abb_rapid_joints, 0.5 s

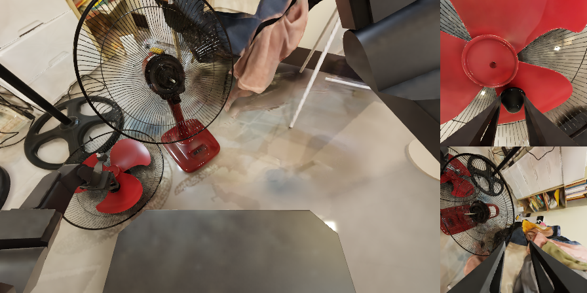R joints -80 4 36 -74 -32 68 62, 653 82 704, 50 65 -57, 61 21 77, 40. L joints 9 -34 -1 46 35 -27 -60, 424 474 69, 5 -15 -99, -1 -99 15, 39. Torso joints 326. Base. Camera 219 23 756, 50 0 -87, 0 -100 0
T_ROB_R: MoveAbsJ [-79.9,4.1,36.4,-74.0,-32.2,68.0,61.9], vmax, fine, tool0;
T_ROB_R: g_MoveTo 40.4;
T_ROB_L: MoveAbsJ [8.8,-34.3,-1.1,45.6,34.6,-26.9,-59.7], vmax, fine, tool0;
T_ROB_L: g_MoveTo 38.8;
Set_torso [325.8];
Set_base [0.0,0.0,0.0];

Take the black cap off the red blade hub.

T_ROB_R: g_MoveTo 39.9;
T_ROB_L: MoveAbsJ [-4.4,-37.5,7.1,67.8,41.7,-20.2,-71.8], vmax, fine, tool0;
T_ROB_L: g_MoveTo 0.0;
